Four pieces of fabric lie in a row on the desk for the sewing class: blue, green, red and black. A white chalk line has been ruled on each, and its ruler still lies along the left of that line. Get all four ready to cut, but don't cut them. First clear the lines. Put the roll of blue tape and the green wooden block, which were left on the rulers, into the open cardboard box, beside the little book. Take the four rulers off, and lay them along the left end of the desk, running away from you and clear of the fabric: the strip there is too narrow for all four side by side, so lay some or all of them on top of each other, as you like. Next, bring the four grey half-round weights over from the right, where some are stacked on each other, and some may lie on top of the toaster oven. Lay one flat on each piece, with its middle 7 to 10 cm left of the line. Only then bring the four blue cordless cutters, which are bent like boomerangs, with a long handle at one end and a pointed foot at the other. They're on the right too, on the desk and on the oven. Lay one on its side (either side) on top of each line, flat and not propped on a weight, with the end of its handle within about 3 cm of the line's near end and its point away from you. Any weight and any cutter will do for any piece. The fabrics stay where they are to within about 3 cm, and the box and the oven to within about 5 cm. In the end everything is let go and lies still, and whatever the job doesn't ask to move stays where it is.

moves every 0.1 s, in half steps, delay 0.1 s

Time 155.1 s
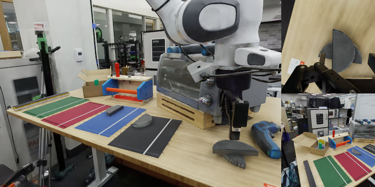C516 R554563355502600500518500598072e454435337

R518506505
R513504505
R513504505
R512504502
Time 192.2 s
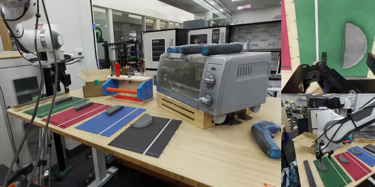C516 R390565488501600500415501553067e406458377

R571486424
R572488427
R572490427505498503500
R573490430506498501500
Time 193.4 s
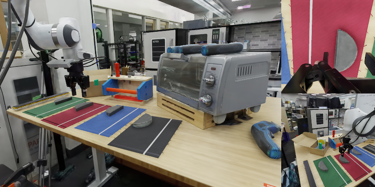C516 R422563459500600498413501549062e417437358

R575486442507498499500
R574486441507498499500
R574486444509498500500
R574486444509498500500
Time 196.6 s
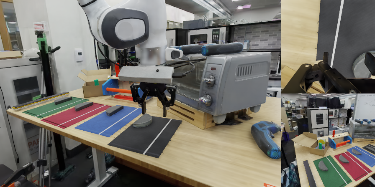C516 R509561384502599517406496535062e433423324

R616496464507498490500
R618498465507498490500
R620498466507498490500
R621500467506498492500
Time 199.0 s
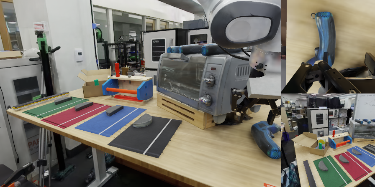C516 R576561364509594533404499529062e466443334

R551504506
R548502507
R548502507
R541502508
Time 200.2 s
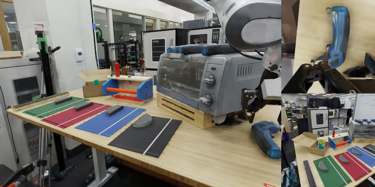C516 R583561364510594534404500528062e470447335

hold
hold
R497498501
R496498500
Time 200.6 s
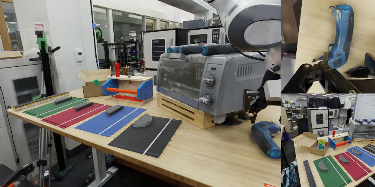C516 R584562365510594534404500528062e472449335

R496498498
R496498498
R496498498
R496498498
R496498498
R496498498
R498520504500498500500
R498538508
R498540508
R503550504
R506550501
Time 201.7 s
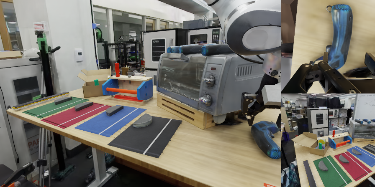C516 R583565366508593535404498527062e472450335

R512546499
R514540498
R517534498498502495500
R519530499498502495500
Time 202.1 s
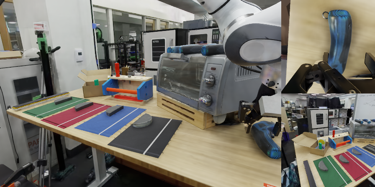C516 R582571366507593535404497527062e474452336

R519528499498502495500
R519528499498502495500
R520522501497502494500
R520520501497502494500
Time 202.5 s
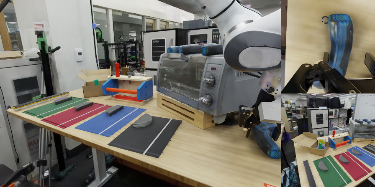C516 R582574366507593536404497527062e475453336

R520520501497500494500
R518516500498500495500
R519514499498502495500
R519512499498502495500
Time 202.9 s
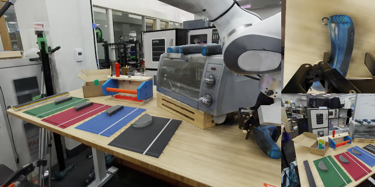C516 R582575366507593535404497526062e476454336

R519510499498502495500
R518508500497502494500
R518508500497502494500
R515508501
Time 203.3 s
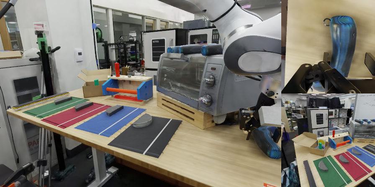C516 R583576366508593535404498527062e476454336

R511508501
R506504501
hold
hold
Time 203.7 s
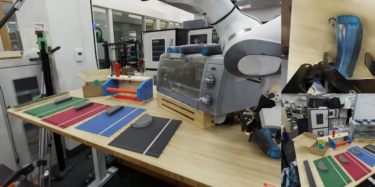C516 R584577366510593534404500527062e477455337

hold
hold
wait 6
R496500498500500500460
R496500498500500500460
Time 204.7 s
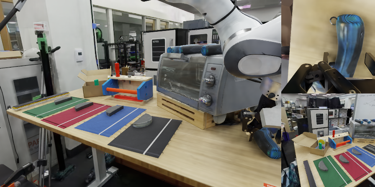C516 R585577366510593534404500527061e477456337

R496500498500500500460
R496500498500500500460
R496500498500500500460
R496500498500500500466
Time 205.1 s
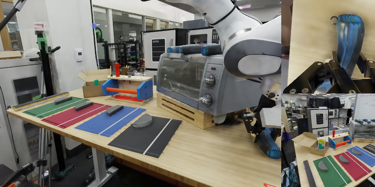C516 R585577366510593534404501527034e477456337

R496500498500500500466
R496500498500500500466
R496500498
R496500498
R496500498
R496500498
R495484497
R496468495
R485444490
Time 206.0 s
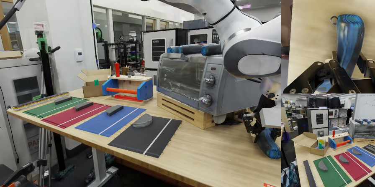C516 R584577366510593534404500527034e476455337

R477422483497500501490
R455416474
R434420470495498504490
R417438465495498504490
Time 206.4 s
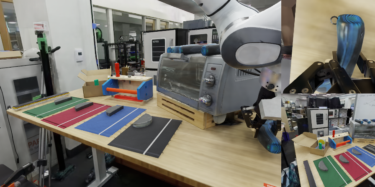C516 R582570363511594533404502527034e472450335

R407450462493498505490
R403462461493498505490
R406470460492498503490
R408474461493498501490
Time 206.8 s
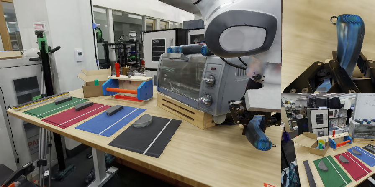C516 R569566358508595531404499526034e464441333

R409476462491498500490
R412474461491496500490
R414474462494496499490
R418472464494498499490
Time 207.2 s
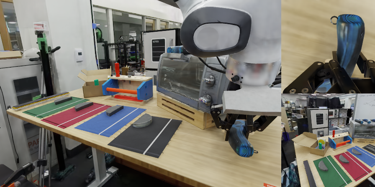C516 R555566352506596527403499525034e456434329

R418472464
R418472466496498498490
R419472469
R420470476
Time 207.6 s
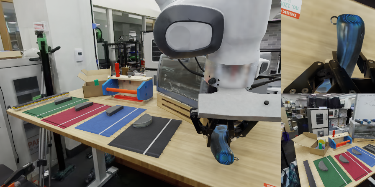C516 R542566346505597525403499524034e449429325

R421470483500498496490
R426470508
R429470533503498495490
R438470553505498496490
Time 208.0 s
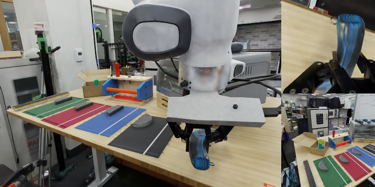C516 R530566344504597524403498523034e441425320

R447470567505498494490
R457468574507498495490
R461468579508500493490
R464466581510502494490
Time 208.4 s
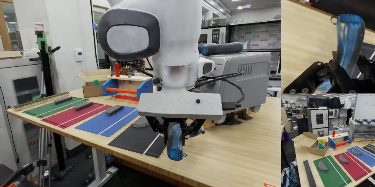C516 R517565353504597525402498521034e434422316

R467466584511502492490
R469466585512502495490
R470468588512502495490
R471480586512502495490
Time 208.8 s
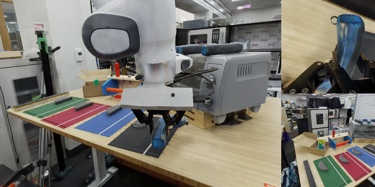C516 R509564364505596529402499520034e430421316

R474492584510502494490
R488494561507502495490
R501512546507498495490
R512524533505498494490
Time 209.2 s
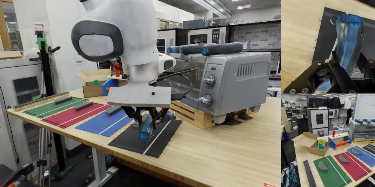C516 R501565374505594532402498521034e429421317

R519532528505498494490
R524528528503496495490
R530524529501496494490
R535516532501496494490
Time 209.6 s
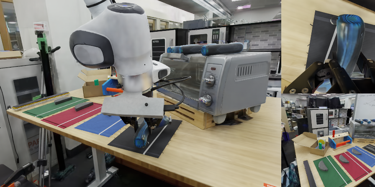C516 R498570374506594534402498522034e431422322

R538512531503496495490
R537512533503496495490
R538504531503496495490
R537504533503498495490
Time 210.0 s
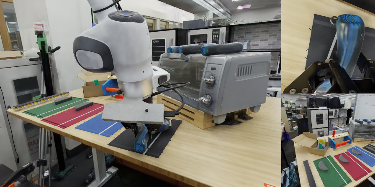C516 R498573374506594533402498521034e433423325

R535504532505498494490
R535502532505498494490
R535502532503496495490
R536498530503496495490
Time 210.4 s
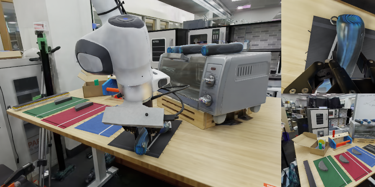C516 R498575374506594534402498522034e434424328

R535496532503496495490
R534494529503498495490
R534494529503498495490
R533494528505498496490
R533494528505498496490
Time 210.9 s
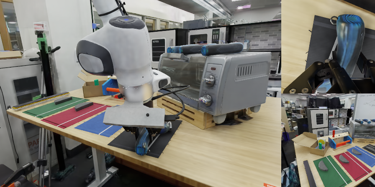C516 R499576374506594534402499521034e435425328

R529496527
R522496518
R512498511
R505498503
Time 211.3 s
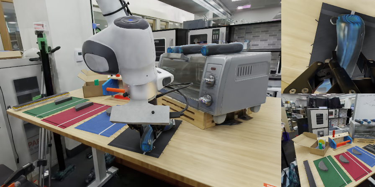C516 R503575378508593535402501521034e436425330

hold
R496496498
R496496498
R493496501
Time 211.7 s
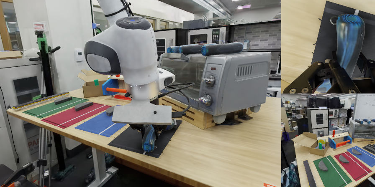C516 R504575378508593535402501521034e437426331

R493496501
R493496501
R496496500
R496496500
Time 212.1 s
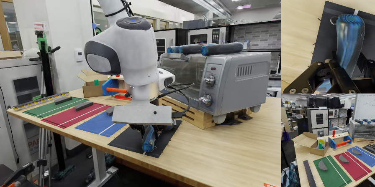C516 R503576378508593535402500520034e437426331

R496496498
R496496498
R496496498500500500518
R496496498500500500518
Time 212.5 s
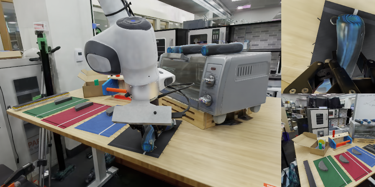C516 R503575378507593535402500520034e436426331

R496498498500500500518
R495502497500500500511
R494506495
R496508495
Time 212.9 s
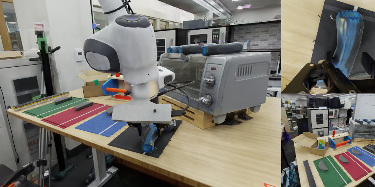C516 R503574378508593536402500520052e436425330

R497508496
R501506498
R502504501
R502504501
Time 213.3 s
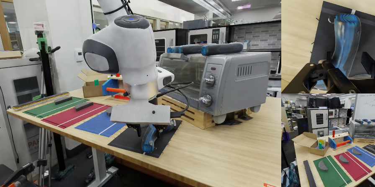C516 R503575378508593536402500520052e436425330

R502504501
R502504501
R502476501
R503448499
R504420500497504501500
R501400498496510503500
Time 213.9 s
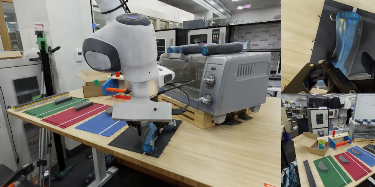C516 R504572378507594534402501519052e434424328

R499390497497518505506
R497390494496522507506
R505394494496526507508
R516402495494528508500
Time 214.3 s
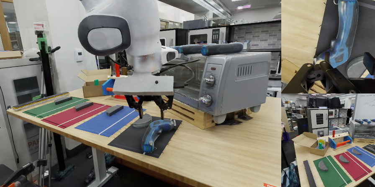C516 R506558379508595531403500524058e428421317

R526410502491530509500
R537414511488532510500
R548418516488534510500
R554420522486534509500
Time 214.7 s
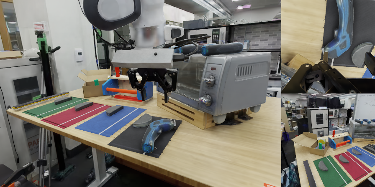C516 R509545380508596527407497537062e421420310

R557424521485534510500
R559424522485536510500
R563428522485536510500
R567432524484538510500
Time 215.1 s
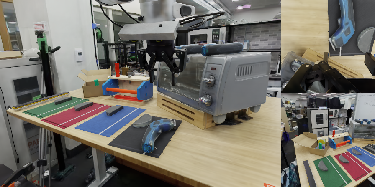C516 R516533383507597522414495550062e421420311

R569436523484538510500
R571438524484538510500
R573438525484538510500
R576438524482538509500
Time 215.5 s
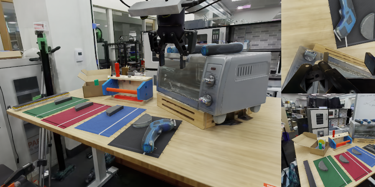C516 R523522386505598517423493564062e425420314

R577440525483538507500
R581440527483538507500
R584446528486538506500
R589450529484538505500
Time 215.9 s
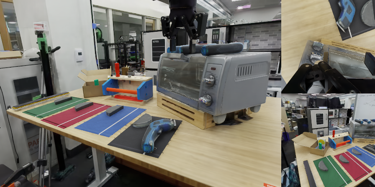C516 R532511389503599512435493576062e431422319

R595458530484536505500
R599462531485536503500
R605472532485536503500
R607478533486534502500
